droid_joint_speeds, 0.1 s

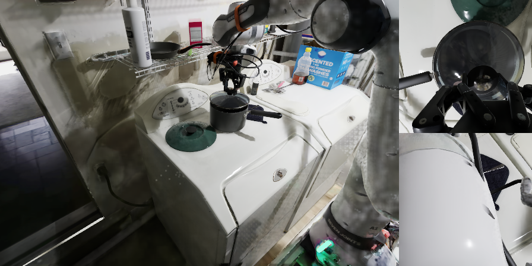R joints 24 16 -38 -102 11 115 68, 616 -106 182, 0 1 -100, 99 10 0, 55. Camera 2 512 570, 66 -47 -59, -59 -81 -1

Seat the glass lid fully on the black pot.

[0.00, 0.00, 0.00, 0.00, 0.00, 0.00, 0.00, 0.83]
